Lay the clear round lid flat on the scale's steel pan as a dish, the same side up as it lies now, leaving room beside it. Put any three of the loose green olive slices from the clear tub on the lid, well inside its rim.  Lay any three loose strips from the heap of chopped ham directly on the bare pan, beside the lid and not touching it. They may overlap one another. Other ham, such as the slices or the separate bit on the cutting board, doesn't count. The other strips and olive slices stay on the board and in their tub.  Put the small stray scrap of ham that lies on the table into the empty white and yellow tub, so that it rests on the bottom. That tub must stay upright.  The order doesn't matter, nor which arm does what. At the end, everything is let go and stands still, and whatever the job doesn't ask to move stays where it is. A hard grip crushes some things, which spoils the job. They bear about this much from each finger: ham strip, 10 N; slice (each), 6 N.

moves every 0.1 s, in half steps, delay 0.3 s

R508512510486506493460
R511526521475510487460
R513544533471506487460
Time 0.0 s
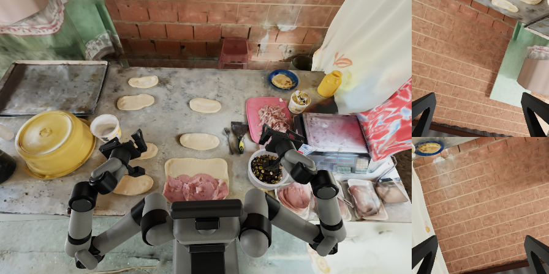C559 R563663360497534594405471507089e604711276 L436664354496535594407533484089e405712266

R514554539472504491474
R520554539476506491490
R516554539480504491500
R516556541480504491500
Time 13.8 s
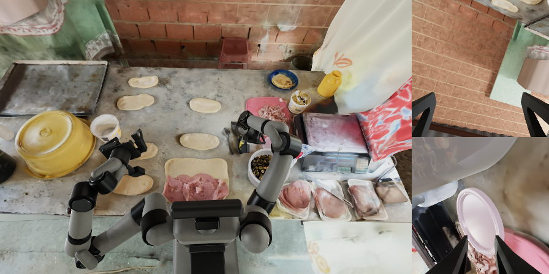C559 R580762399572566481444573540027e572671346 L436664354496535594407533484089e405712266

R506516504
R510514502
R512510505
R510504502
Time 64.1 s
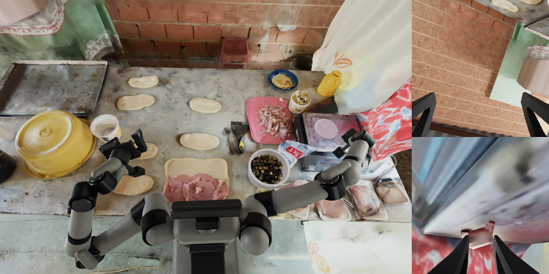C559 R688741390552579533446500584025e607681315 L436664354496535594407533484089e405712266

hold
hold
hold
hold
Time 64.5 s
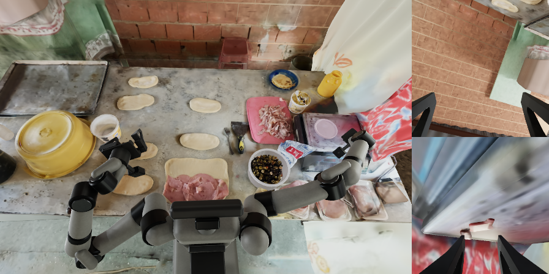C559 R688741390552579533446500584033e607681315 L436664354496535594407533484089e405712266

R482472509494500502500
R463442518488502503500
R444440536488502507500
R438460543486502507500
R438482535482504507500
R463500516486502503500
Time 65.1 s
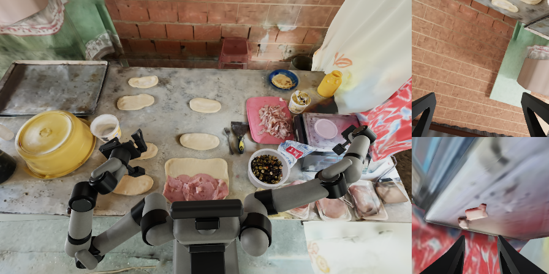C559 R684735392551581528448503585033e605678316 L436664354496535594407533484089e405712266

R463494522492502506500
R453486526494506510500
R442484537490506510500
R461490526492502508500e472506533
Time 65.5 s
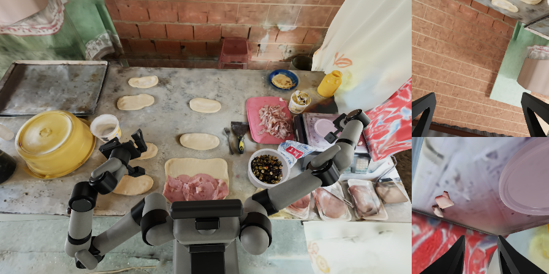C559 R673729400547586521449507586033e599675325 L436664354496535594407533484089e405712266

R465488520498504506500
R478500507498506508500
R490502502
hold
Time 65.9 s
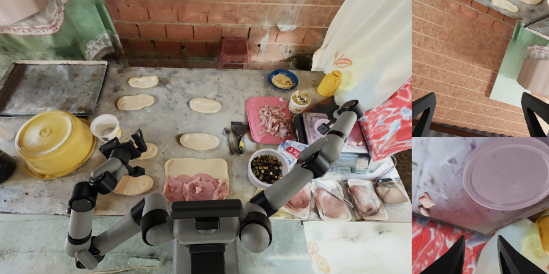C559 R664725406544588518452506588033e594677332 L436664354496535594407533484089e405712266

hold
R500504496
R500504496
hold
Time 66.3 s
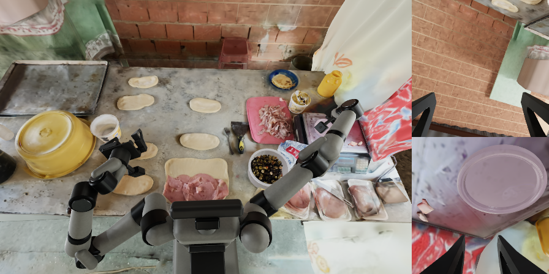C559 R662725407542589517454505589033e594677332 L436664354496535594407533484089e405712266

hold
hold
hold
hold
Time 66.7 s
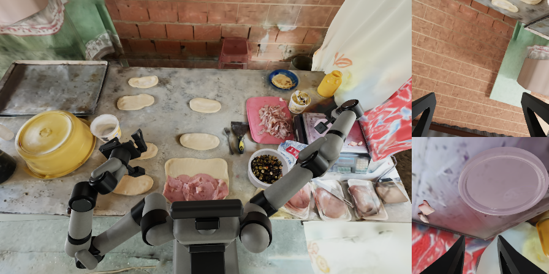C559 R662725406542589517454505589033e594677333 L436664354496535594407533484089e405712266

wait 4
R472510507496504508500
R443520513491508516500
R457514512494504510500
R457516516494504508500
R443524517493506512500
R435530519491508514500
R437526525496512510500e490488508
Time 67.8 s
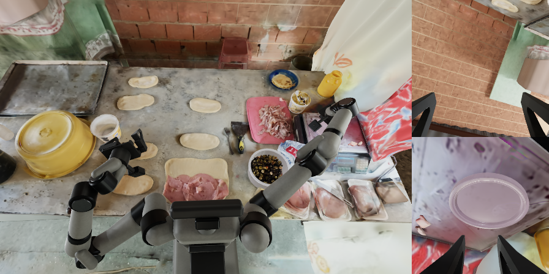C559 R654728408536593511457506590033e593677334 L436664354496535594407533484089e405712266

R442522533500518504500
R441528529498516506500
R445528528504516502500
R441534527510516498500
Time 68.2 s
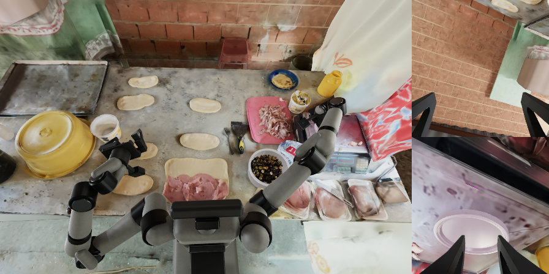C559 R644734411529596504463507592033e591675335 L436664354496535594407533484089e405712266

R443532521510514496500
R455526520512512495500
R455530518512508495500e506492492
R455534514508504496500e508502492
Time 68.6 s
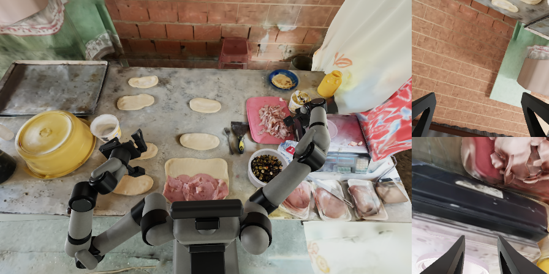C559 R629743416527596502475504597033e589669335 L436664354496535594407533484089e405712266

R471524511508504498500
R494528504504504498500
R494530506
R496530506502500498500
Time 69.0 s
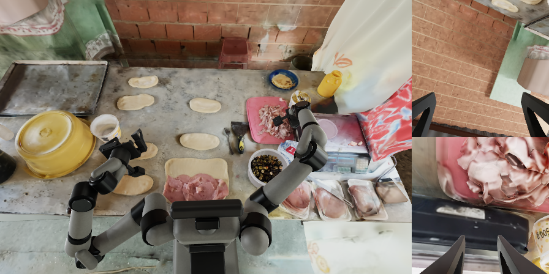C559 R621748420530595508481498598033e589667335 L436664354496535594407533484089e405712266

R496520508
R496512510504500498500
R496510510e506514498
R498510508504502498500e508514496
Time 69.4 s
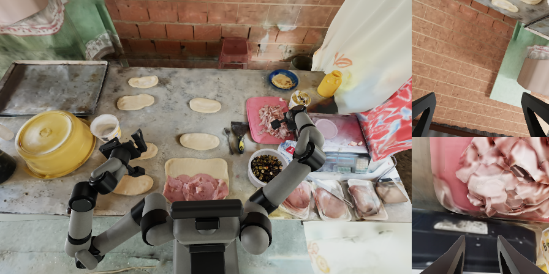C559 R620755420530595508482498598033e589670335 L436664354496535594407533484089e405712266

R500512506
R506514500
R502508502
R500498506
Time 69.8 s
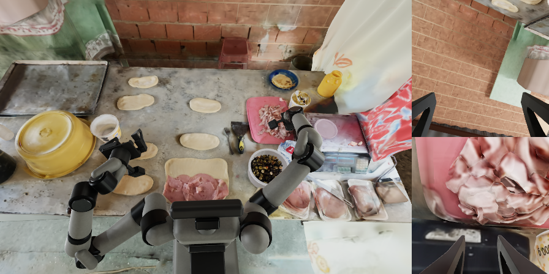C559 R618757421530595510482496598033e589672336 L436664354496535594407533484089e405712266

R502492508
R502494506
R500496504
R500496504
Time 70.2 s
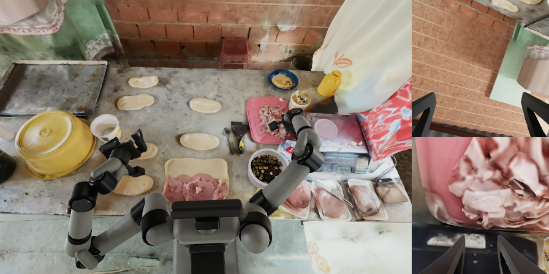C559 R619759421531595509483496598033e589674336 L436664354496535594407533484089e405712266

R500496504
R500498504
hold
hold
hold
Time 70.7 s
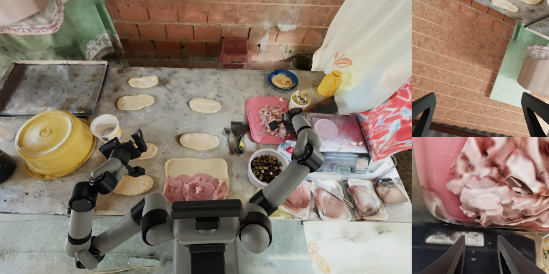C559 R619759421531595509483496598033e589673336 L436664354496535594407533484089e405712266

R488496509504486498500
R475490519504470494500
R467494523502464492500
R469496527504464492500
R465502524502462492500
R463504522502462492500
R463502522504464490500
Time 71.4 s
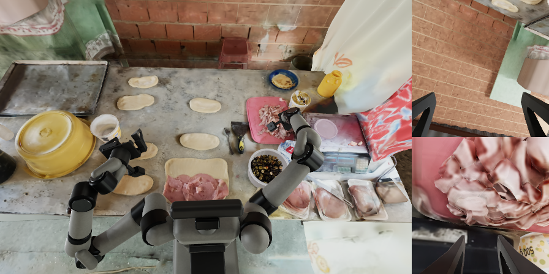C559 R616758425534592519465494593033e589672336 L436664354496535594407533484089e405712266

R461500520504464490500e500502500
R459496522504462490500e502504498
R457496524504464492500
R465504516502468492500
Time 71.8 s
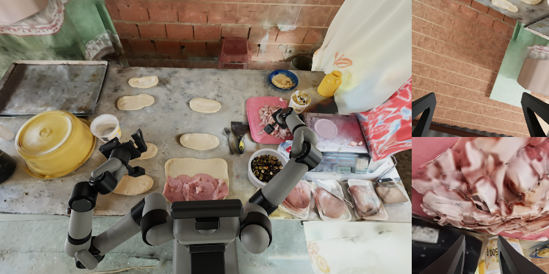C559 R609758431534589531441494581033e587672337 L436664354496535594407533484089e405712266

R467504515502472492500
R467506511500476492500
R476510509500482494500
R482512509500486496500e500516502
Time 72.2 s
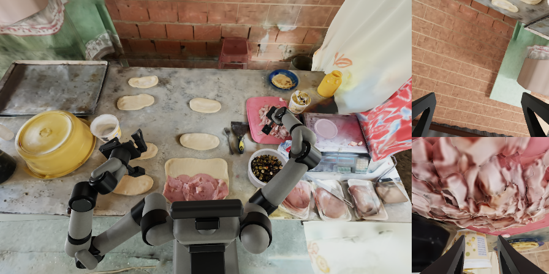C559 R602756436531585543423495564033e586672338 L436664354496535594407533484089e405712266

R488512507500490498500e502518502
R492512504498492498500
R498510506500492496500
R492510508500490496500
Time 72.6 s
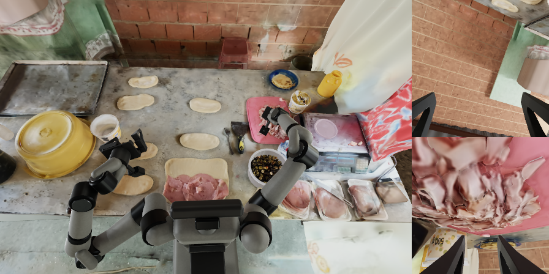C559 R597757439529583549415498553033e585673339 L436664354496535594407533484089e405712266

R494510504498492498500
R498506502
hold
R500504496
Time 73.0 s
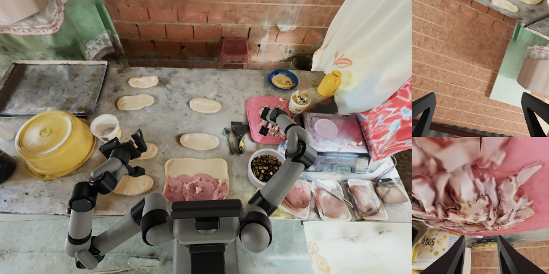C559 R596758440528582551413499549033e585674340 L436664354496535594407533484089e405712266

R500504496
R500502496
hold
hold
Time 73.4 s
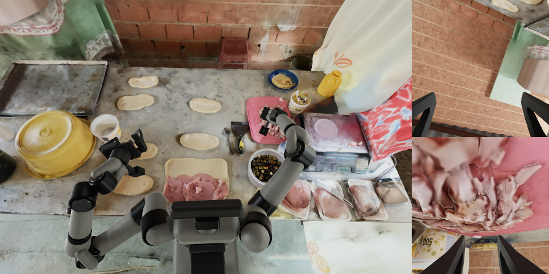C559 R595759441527582551412499548033e584675340 L436664354496535594407533484089e405712266

hold
R504512506500500500494
R508522510500500500494
R506528508
R500528504
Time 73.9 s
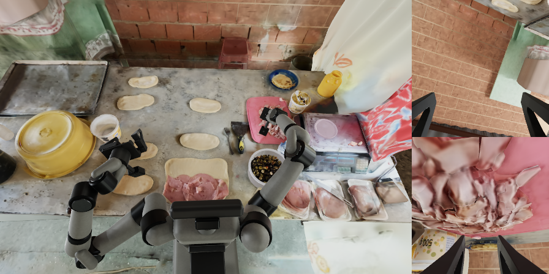C559 R595759441527582551412500547031e584675340 L436664354496535594407533484089e405712266

R500520504
R500516506
R500514506
R500516506
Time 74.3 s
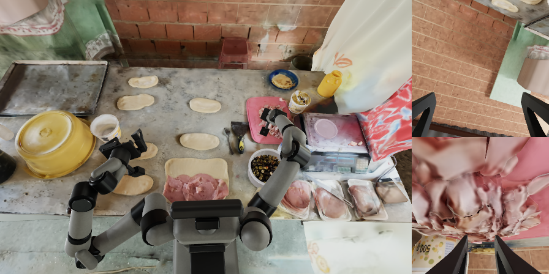C559 R597763443528582551412501547027e582680342 L436664354496535594407533484089e405712266

R500516504
R500510502
R498504500
hold
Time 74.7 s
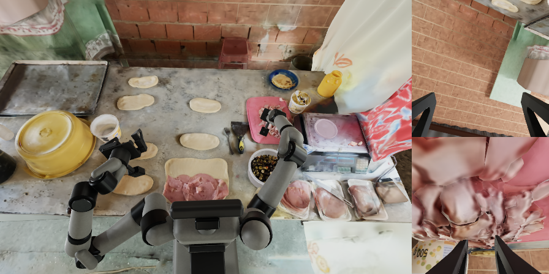C559 R598765444527582551412500547027e580683344 L436664354496535594407533484089e405712266

hold
R498502500500502502488
R498502500500502502488
R500502500500500500494
R500504498
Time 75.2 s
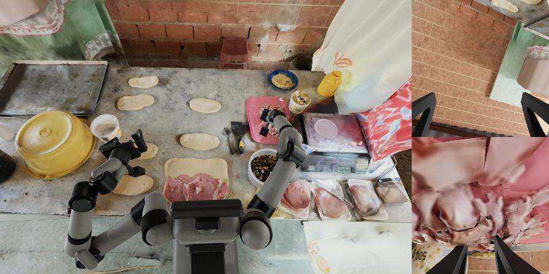C559 R597766444527582551412500547024e580684344 L436664354496535594407533484089e405712266

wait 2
R501478486500502500500
R499456472
R528426461494510502500
R562402461494518502500
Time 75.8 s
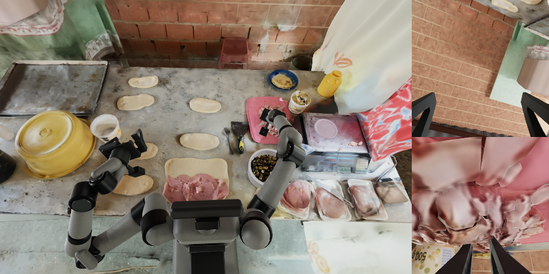C559 R597766444527582551412500547017e581682343 L436664354496535594407533484089e405712266

R571412469494518504500
R559440477496514506500
R557462477494514504500e519494483
R545474482494512502500
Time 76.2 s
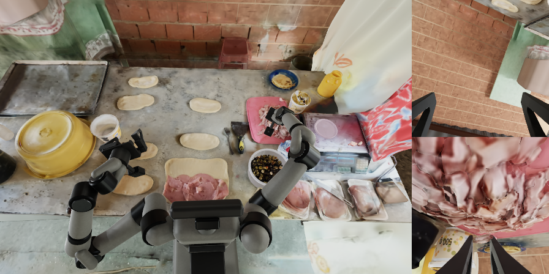C559 R604754436529585544415501553017e587672338 L436664354496535594407533484089e405712266

R549472484498512502500
R553472478496512502500
R569466475496514502500
R549474486498510502500
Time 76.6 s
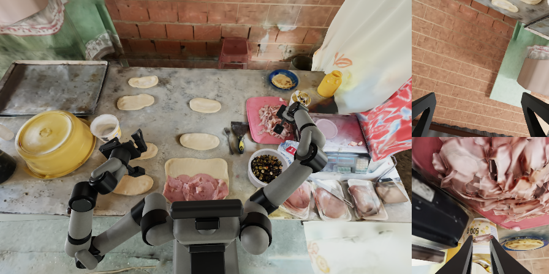C559 R613748431530587538420501560017e590669334 L436664354496535594407533484089e405712266

R543478482500510502500
R553480472500512500500
R568478465500514500500
R547482478500508500500
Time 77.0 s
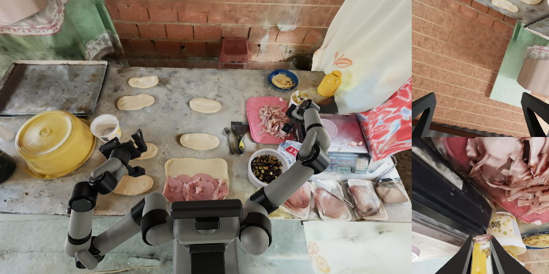C559 R623743427531589533424502565017e591669333 L436664354496535594407533484089e405712266

R547480476502508498500
R556482466502508498500
R568480461504510498500
R545488472502506500500
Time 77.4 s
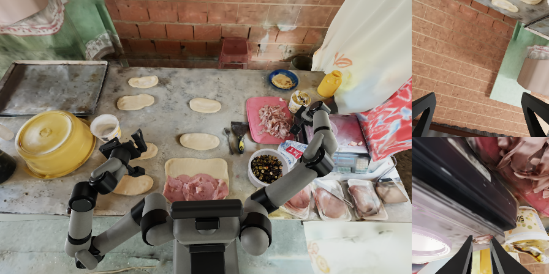C559 R633741422532590531429501571017e594669330 L436664354496535594407533484089e405712266

R541488474504504500500
R549486468504506498500
R564482459504508498500
R541488472
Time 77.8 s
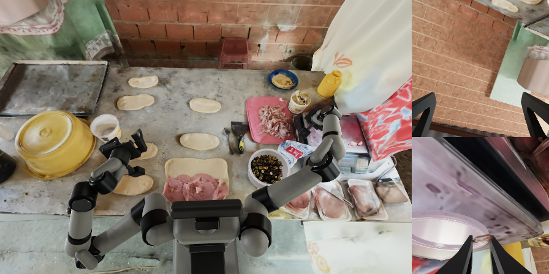C559 R645739414535589529434501575017e598668325 L436664354496535594407533484089e405712266

R541488474504504500500e517508477
R553486468504506498500e519512477
R564484459504508498500
R541492472
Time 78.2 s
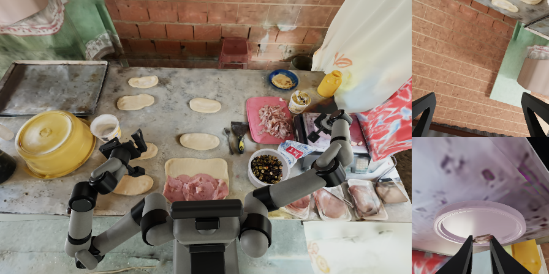C559 R654737407537588529436501577017e601668321 L436664354496535594407533484089e405712266

R543496472502504500500
R552500466
R554504462500504498500
R541510468
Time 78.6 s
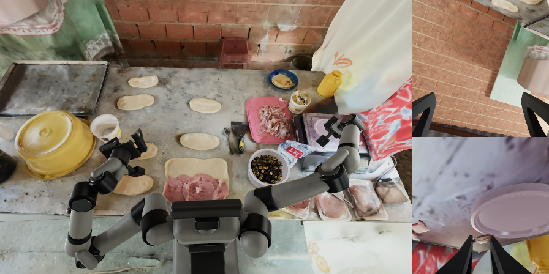C559 R664735401538588529440499580017e604670318 L436664354496535594407533484089e405712266

R527516479498502500500
R523522483
R510522492500500498500
R508516496
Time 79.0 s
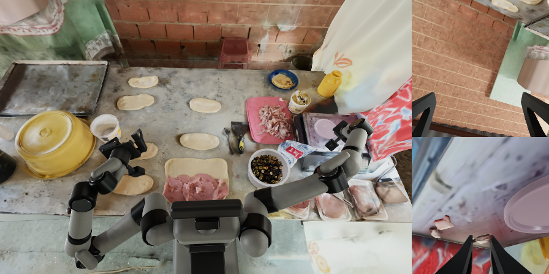C559 R673736394539587529442499581017e604674318 L436664354496535594407533484089e405712266

R510510496
R512508497
R512510495498502498500
R508510498
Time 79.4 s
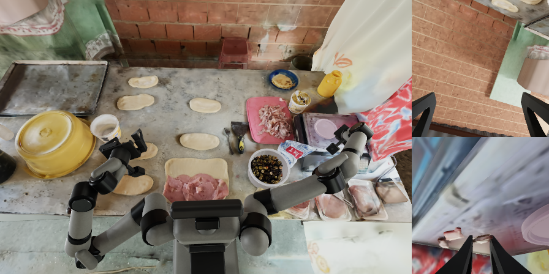C559 R675740392539588528442500581017e604677319 L436664354496535594407533484089e405712266

R502508502
R502506500
hold
R498498504
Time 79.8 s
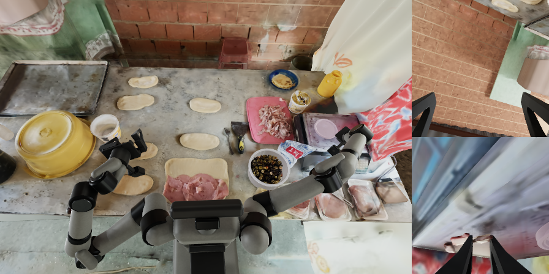C559 R678743391540587527443501582017e604680320 L436664354496535594407533484089e405712266

R496498504
R496498504
hold
hold
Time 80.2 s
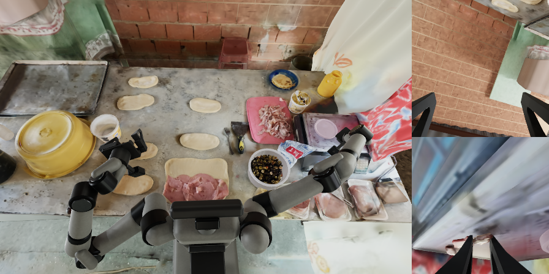C559 R679743390541587527443501582017e603681321 L436664354496535594407533484089e405712266

hold
hold
hold
hold
hold
